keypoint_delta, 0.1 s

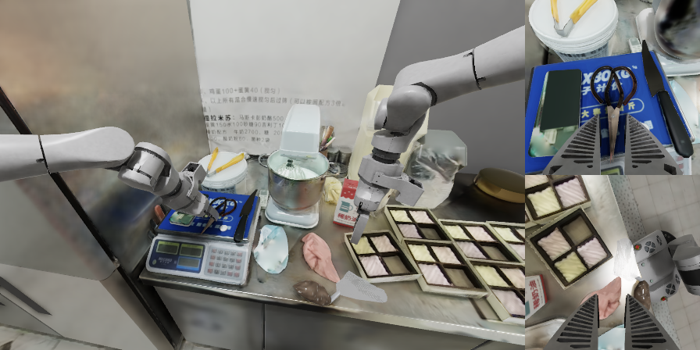R 268 495 397, -6 99 -10, -48 -12 -87, 45. L -183 533 504, 16 89 43, 95 -2 -32, 42. Base. Camera 685, 0 58 81, 100 0 0

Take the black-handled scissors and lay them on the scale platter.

R500500500502500504498499496 L489472481523502488479501507 B500500500
